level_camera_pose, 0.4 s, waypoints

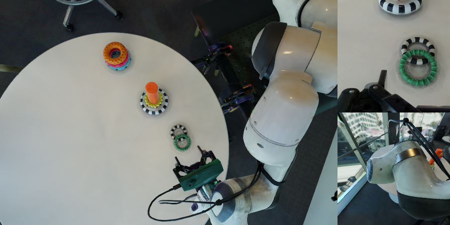R 66 1009 62, -36 59 72, 90 1 44, 83. Camera 1066, 0 98 20, 100 0 0
R516752265464559572590501544083

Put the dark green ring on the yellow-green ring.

R518754265466559574591500542082
